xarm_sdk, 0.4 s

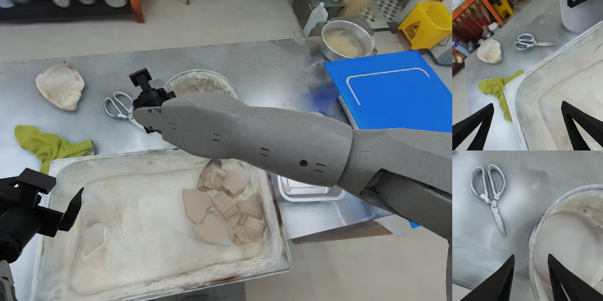R 654 37 140, 51 14 -85, 42 -90 11, 44. L 451 239 190, 79 -3 -62, -34 -85 -39, 89. Camera 321 -70 663, 37 -11 -92, -8 -99 8
right.set_servo_cartesian([654.4, 37.4, 140.0, 172.6, -31.3, 28.9])
right.set_gripper_position(417)
left.set_servo_cartesian([450.9, 239.3, 189.9, -147.5, -42.9, -45.5])
left.set_gripper_position(842)

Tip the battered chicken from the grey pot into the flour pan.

right.set_servo_cartesian([640.3, 29.9, 202.7, 179.1, -37.3, 28.8])
right.set_gripper_position(421)
left.set_gripper_position(840)
